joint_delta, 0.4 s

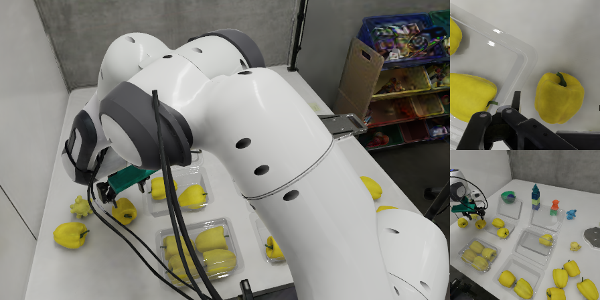R joints 39 46 -9 -100 12 145 -4, 572 328 115, 0 0 -100, -45 89 0, 85. Camera -112 214 860, 73 -19 -66, -26 -97 0

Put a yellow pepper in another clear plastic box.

R509534492580507452557501
